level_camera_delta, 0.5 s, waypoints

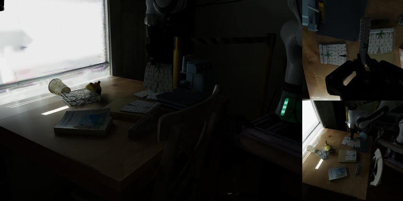R 15 230 1233, -2 100 -1, -49 -2 -87, 19. Camera 449, 0 33 95, 100 0 0

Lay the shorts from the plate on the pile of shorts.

R397565572501511497481
